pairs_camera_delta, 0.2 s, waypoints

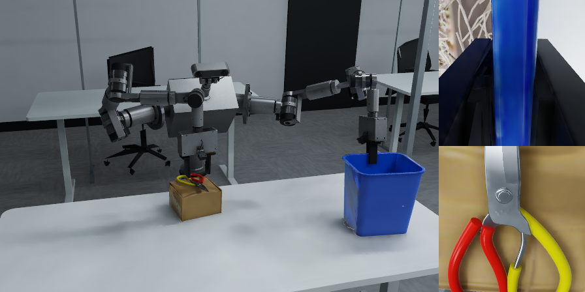R -81 97 1750, -1 94 34, -90 14 -41, 71. L 569 52 1733, 2 99 13, -12 -13 98, 11. Base. Camera 870, 0 -94 -34

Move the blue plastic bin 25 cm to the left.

R: rotation rx=+0.0 ry=+0.1 rz=+0.0 grip=+1 | L: position x=-1 y=+1 z=-1 rotation rx=-0.2 ry=+0.1 rz=+0.0 grip=+27
